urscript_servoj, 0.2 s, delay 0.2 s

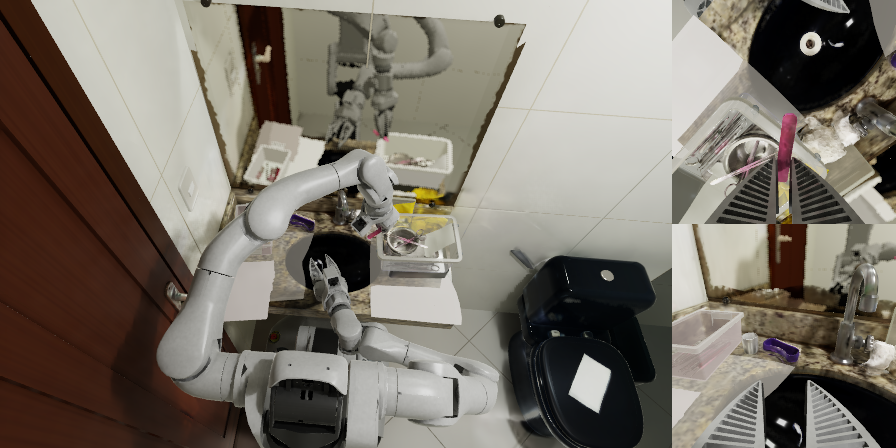R joints -70 -47 -68 -133 47 -16 -55, 486 38 101, 86 34 -37, 37 -93 0, 41. L joints -27 -10 113 -52 32 -64 -32, 557 -156 228, 28 -15 -95, 67 74 8, 12. Camera -169 -42 1303, 56 3 -83, 8 -100 2
servoj([-1.2278, -0.8135, -1.1786, -2.3202, 0.8252, -0.2721, -0.9631]) # right
rq_move(168) # right
servoj([-0.4686, -0.1671, 1.9644, -0.9043, 0.5592, -1.1159, -0.5535]) # left
rq_move(229) # left

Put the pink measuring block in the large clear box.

rq_move(169) # right
servoj([-0.3056, -0.3702, 1.9771, -0.6303, 0.9056, -1.0337, -0.1802]) # left
rq_move(236) # left
